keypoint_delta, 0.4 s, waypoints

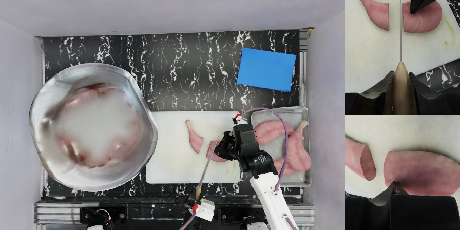R 173 796 -154, -31 95 9, 90 32 -30, 0. L 86 714 -292, 32 55 77, 94 -5 -35, 20. Camera 852, -1 100 -2, 100 1 0

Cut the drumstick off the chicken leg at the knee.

R499488496507504496508502496 L430513453478510501516505489
